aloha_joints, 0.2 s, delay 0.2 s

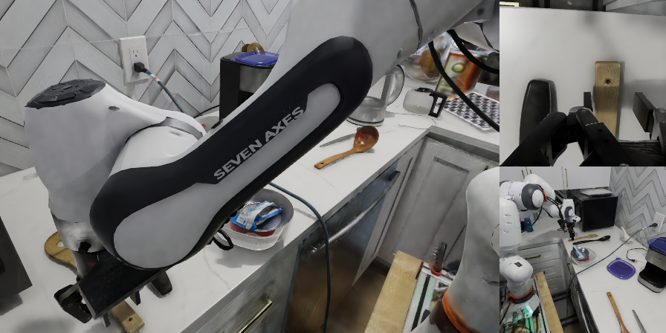R joints 28 12 12 -116 -5 131 48, 461 377 28, 2 1 -100, 9 100 1, 45. Camera 152 509 476, 47 -70 -53, -80 -59 6
[0.492, 0.217, 0.207, -2.023, -0.095, 2.278, 0.833, 0.52]

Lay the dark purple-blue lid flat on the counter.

[0.443, 0.012, 0.140, -2.064, -0.026, 2.104, 0.908, 0.51]
